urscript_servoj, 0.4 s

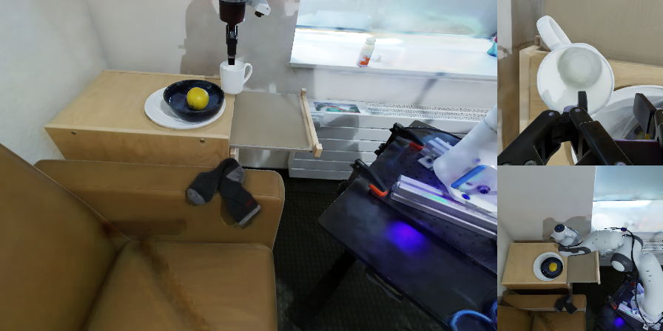R joints -2 43 12 -88 -14 131 -34, 708 99 139, 4 -3 -100, -76 65 -5, 46. Camera 101 633 468, 47 -51 -72, -69 -72 6
servoj([-0.0263, 0.7482, 0.2143, -1.5358, -0.2408, 2.2892, -0.5975])
rq_move(114)

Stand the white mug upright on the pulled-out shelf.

servoj([-0.0251, 0.7742, 0.2080, -1.5691, -0.2541, 2.3478, -0.5840])
